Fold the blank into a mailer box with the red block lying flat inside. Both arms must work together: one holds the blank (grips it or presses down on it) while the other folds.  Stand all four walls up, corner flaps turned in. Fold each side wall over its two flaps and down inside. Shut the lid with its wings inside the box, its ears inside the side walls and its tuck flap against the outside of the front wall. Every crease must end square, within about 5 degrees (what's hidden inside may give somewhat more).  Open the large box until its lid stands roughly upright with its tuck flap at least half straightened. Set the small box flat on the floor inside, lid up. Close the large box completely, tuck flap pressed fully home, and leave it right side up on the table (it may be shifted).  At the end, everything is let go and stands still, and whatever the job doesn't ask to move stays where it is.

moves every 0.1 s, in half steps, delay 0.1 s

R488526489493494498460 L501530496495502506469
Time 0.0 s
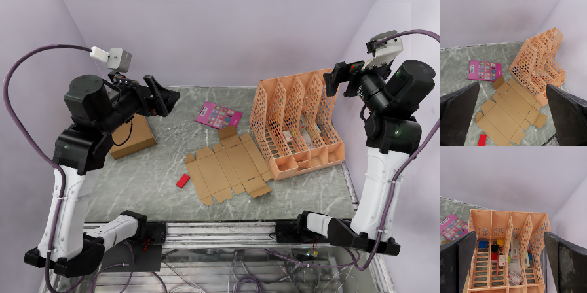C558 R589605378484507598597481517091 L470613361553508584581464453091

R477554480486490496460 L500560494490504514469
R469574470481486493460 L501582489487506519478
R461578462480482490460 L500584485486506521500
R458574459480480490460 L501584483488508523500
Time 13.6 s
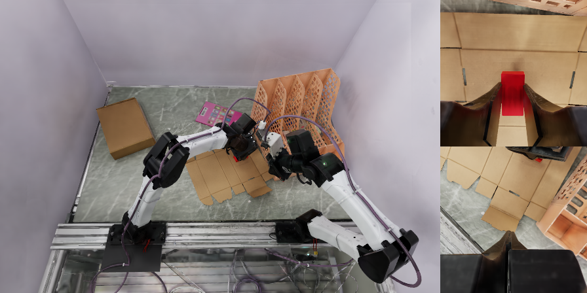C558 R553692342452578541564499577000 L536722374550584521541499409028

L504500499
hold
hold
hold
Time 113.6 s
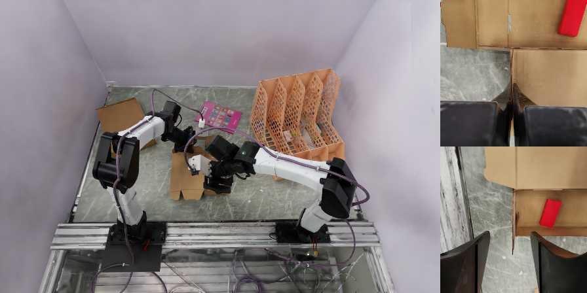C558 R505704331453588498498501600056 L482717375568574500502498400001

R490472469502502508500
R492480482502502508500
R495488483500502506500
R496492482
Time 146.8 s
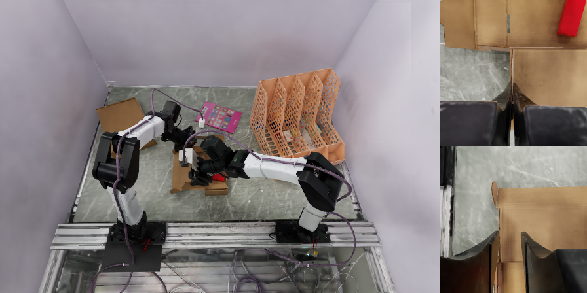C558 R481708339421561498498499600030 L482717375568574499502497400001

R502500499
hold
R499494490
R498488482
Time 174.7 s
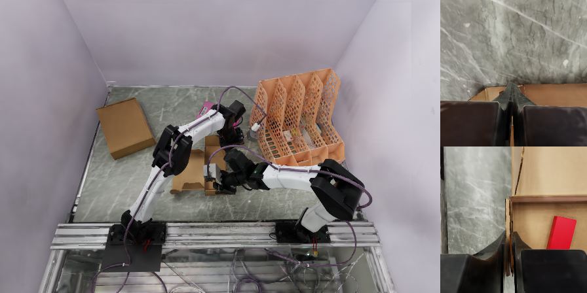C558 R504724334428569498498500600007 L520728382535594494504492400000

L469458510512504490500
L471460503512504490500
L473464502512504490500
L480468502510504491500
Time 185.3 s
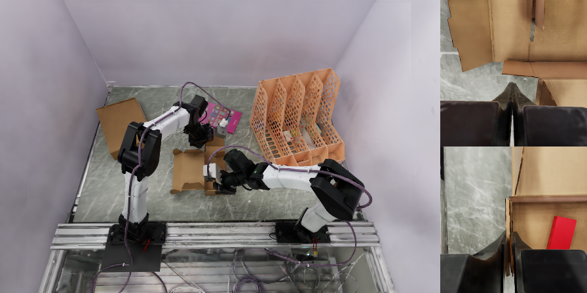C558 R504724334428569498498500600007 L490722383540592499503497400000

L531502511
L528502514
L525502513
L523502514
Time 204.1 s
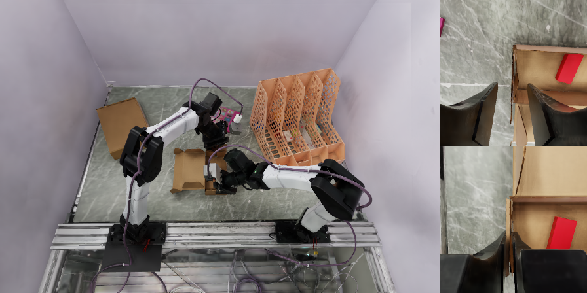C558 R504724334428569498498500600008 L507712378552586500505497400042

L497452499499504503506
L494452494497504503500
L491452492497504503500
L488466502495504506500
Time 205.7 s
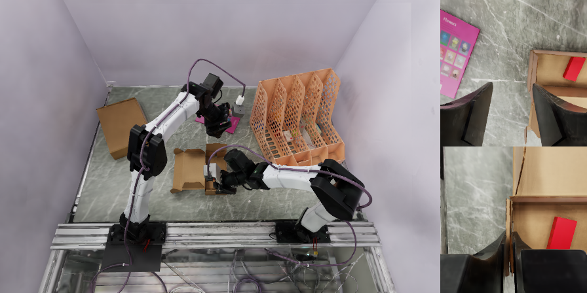C558 R504724334428569498498500600007 L509697388554584504506501400055

L482532502492508507500
L482530502492508507500
L482532502492506507500
L484532501492506509500
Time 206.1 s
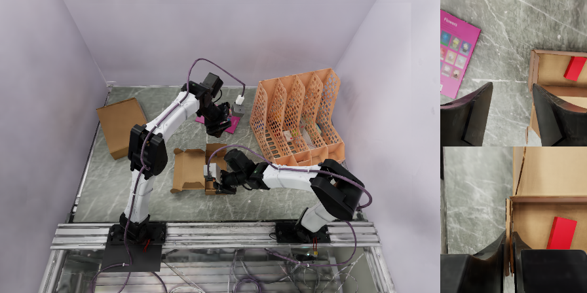C558 R504724334428569498498500600007 L509697388554584503505500400055

L485530500492506507500
L489520499494504506500
L495508497
L499496498
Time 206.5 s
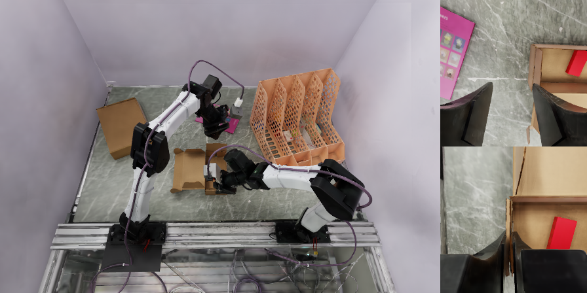C558 R504724334428569498498500600007 L507702389551586499503496400055

L502492499
L503494501
L503496501
hold
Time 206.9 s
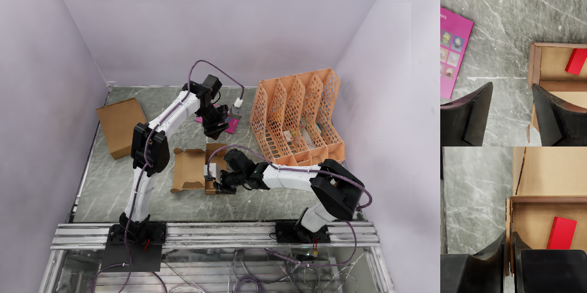C558 R504724334428569499498500600007 L507701389551586498502496400055

hold
L503496501
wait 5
L503504501
L503508503
L504514507
L505518509
L505526509
L505536509
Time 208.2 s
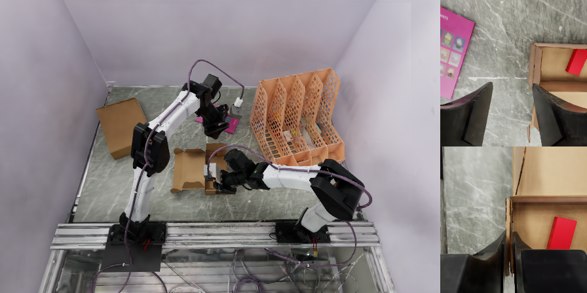C558 R504724334428569499498500600007 L507701389551586499502497400055

L504544507
L503552503
L499548498
L501540497
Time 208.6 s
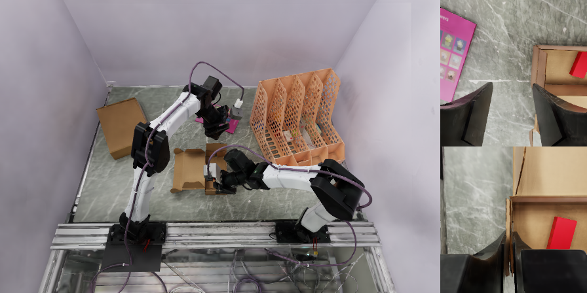C558 R504724334428569499498500600007 L508703390552586499502498400055

L501532483
L502528466
L502520453
L503496451
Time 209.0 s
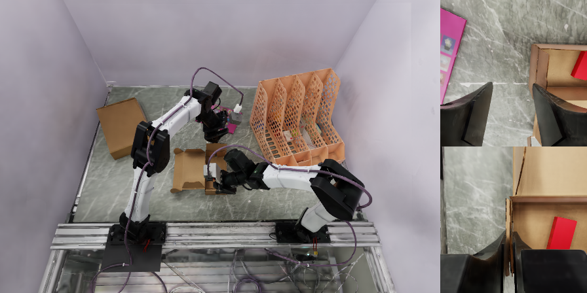C558 R504724334428569499498500600007 L506711387550587496503494400055

L509484462511500494500
L509490470511500494500
L505506475510498497500
L503520476506498498500
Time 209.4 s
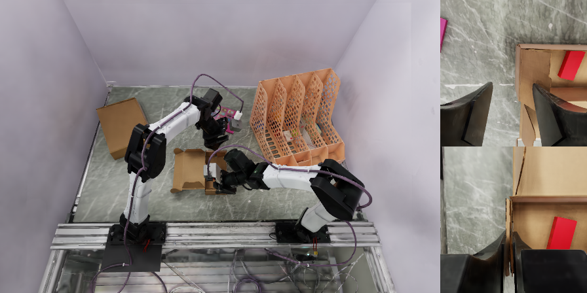C558 R504724334428569499498500600007 L507711381551586496502495400055

L502526480
L503522489506498498500
L503514497508498498500
L501510497508498498500
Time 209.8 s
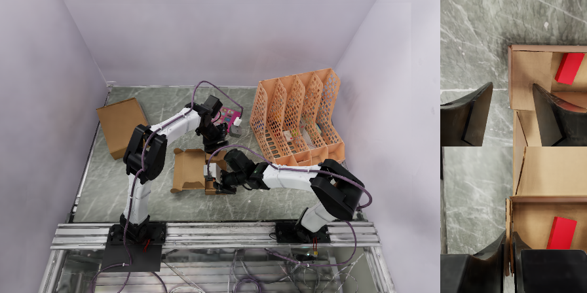C558 R504724334428569499498500600007 L507717378551586495502493400055

L501508497508498499500
L501508496508498499500
L501506496506498500500
L500508494506498500500
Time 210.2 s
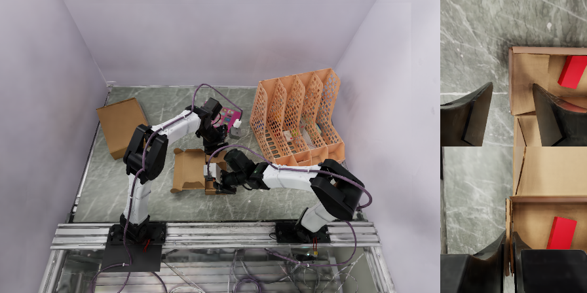C558 R504724334428569499498500600007 L507719378551586496502494400055

L498506494506498500500
L498506494
L498500494
L499494496506498500500
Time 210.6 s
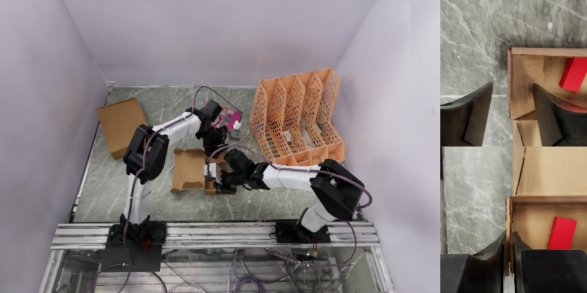C558 R504724334428569499498500600007 L507721377552586496502495400055

L498494494
L496496495
L496494493
L497494497
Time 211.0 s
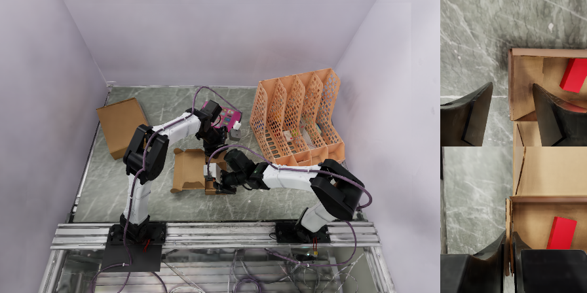C558 R504724334428569499498500600007 L508721377552585497502495400055

L498494501
hold
hold
L497506499
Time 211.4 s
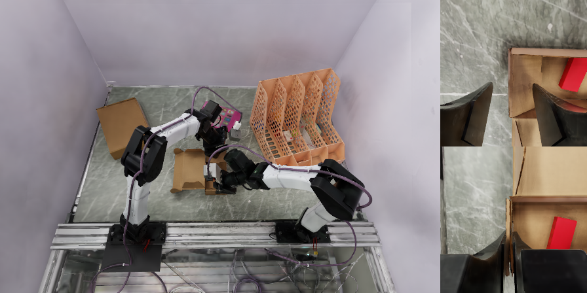C558 R504724334428569499498500600007 L508720377552585499502498400055

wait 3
L500508500
L500514500
L501520502
L499524503
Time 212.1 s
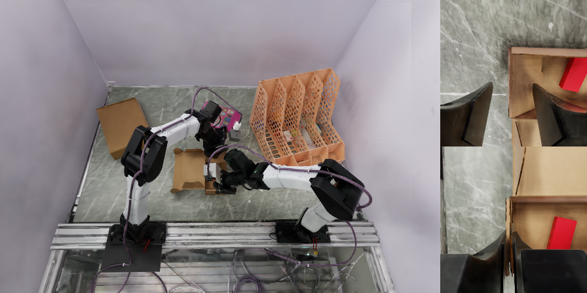C558 R504724334428569499498500600007 L507721377552586500503498400055

L501520504
L499524504
L499526504
L499532504
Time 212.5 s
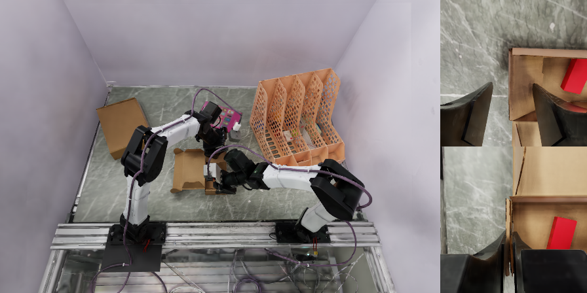C558 R504724334428569499498500600007 L508722377552585500503499400055

L499536504
L499534503
L499532503
L497532499495502504500
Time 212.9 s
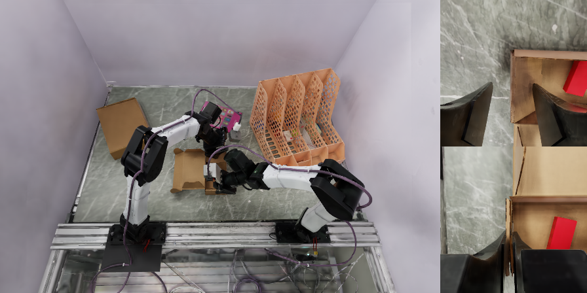C558 R504724334428569499498500600007 L508722378553585501503500400055

L497530499495502504500
L497532499493502504500
L497530499493502504500
L497528499495502504500
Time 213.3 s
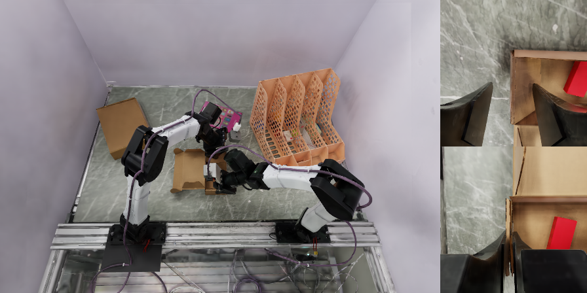C558 R504724334428569499498500600007 L508724378552585501503499400055

L500512500
L501498504
L503492503
L501492504
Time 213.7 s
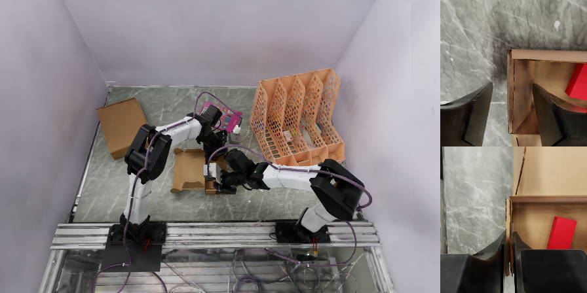C558 R504724334428569499498500600007 L507727377551586498503496400055

L503492503
L503492503
L503494503
L501494504
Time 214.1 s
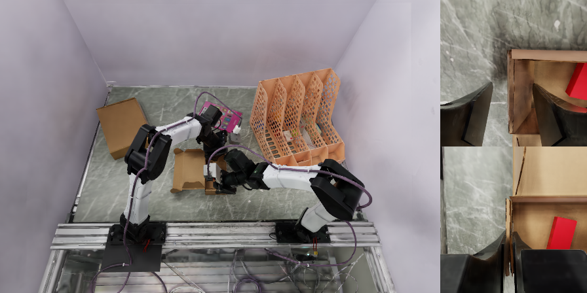C558 R504724334428569499498500600007 L507727377551586498502497400055

L503494503
L503494503
L501494502
L501494502
L501494502
L501494502
L501494502
L500496500
hold
L500498500500500500460
L500498500500500500460
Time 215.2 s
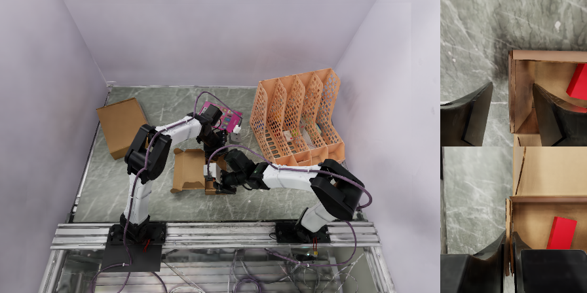C558 R504724334428569499498500600007 L508727377551586499502497400055

L500498500500500500460
L500498500500500500483
L500498500500500500489
L499498496497498499493
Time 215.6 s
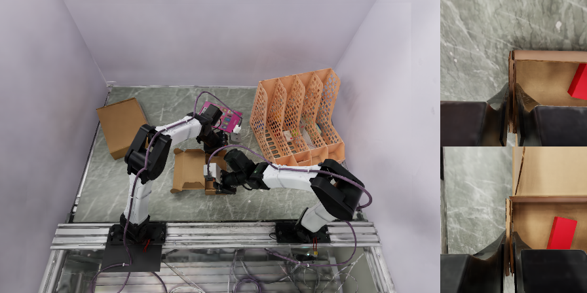C558 R504724334428569498498501600007 L508727378551586499501498400007

L499498498497498499493
L499498498497498499493
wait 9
L501496497500500500523
L501494497500500500523
L501480497500500500520
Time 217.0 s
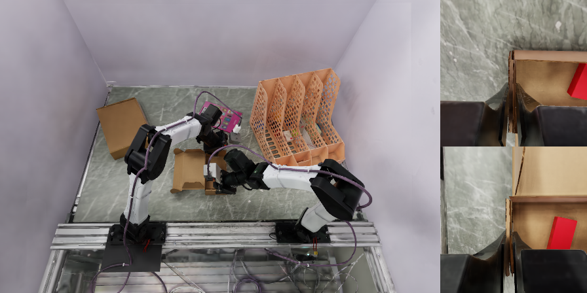C558 R504724334428569498498501600007 L508726377552586498502497400018

L501466502
L500452506
L500446506
L490440503505502496500
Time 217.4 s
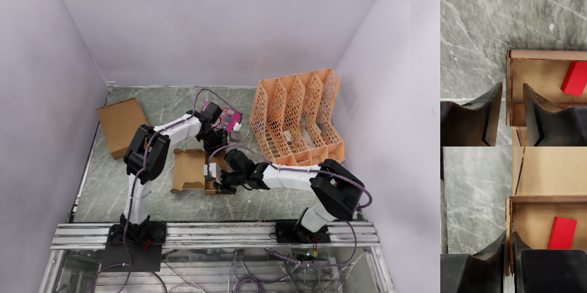C558 R504724334428569498498501600007 L508722377552585497502495400029

L481438500503502491500
L472436496504502486500
L470432499505502484500
L465446494505504482500
